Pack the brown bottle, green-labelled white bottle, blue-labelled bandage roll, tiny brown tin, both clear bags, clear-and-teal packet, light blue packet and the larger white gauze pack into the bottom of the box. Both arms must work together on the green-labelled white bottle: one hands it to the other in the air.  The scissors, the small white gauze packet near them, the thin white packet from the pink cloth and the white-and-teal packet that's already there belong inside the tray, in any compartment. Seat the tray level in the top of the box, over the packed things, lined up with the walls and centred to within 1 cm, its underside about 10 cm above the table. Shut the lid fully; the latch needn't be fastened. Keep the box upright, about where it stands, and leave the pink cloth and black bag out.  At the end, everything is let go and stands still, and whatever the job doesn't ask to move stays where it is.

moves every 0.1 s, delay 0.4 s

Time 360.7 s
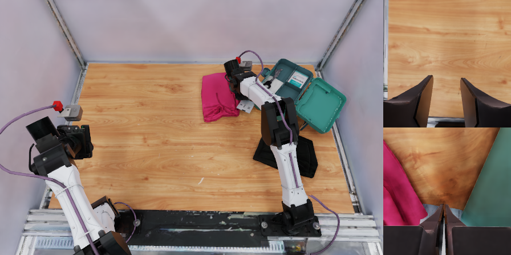C560 R559745426540577550591465480000 L407698346499571571600500501037

R496456492513510510537
R494446488519513514525
R493446484523514516538
R491449492527514517523
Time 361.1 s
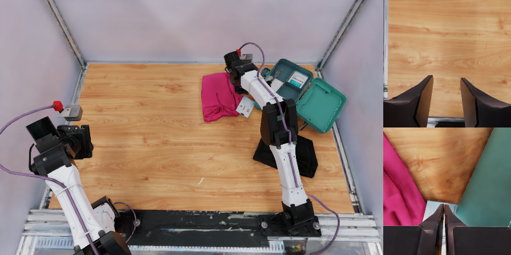C560 R558738427539578550592466481007 L407698346499571571600500501037

R492460499526513516516
R493473504522511513522
R495480508519509511521
R496482508517508509516
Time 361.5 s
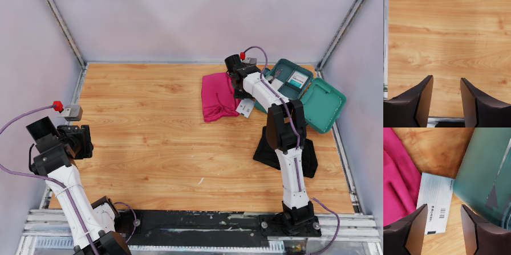C560 R556732416537579549593474472051 L407698346499571571600500501037

R497479509516507508500
R497474511517506508500
R497472512517506507500
R498473511516506507500
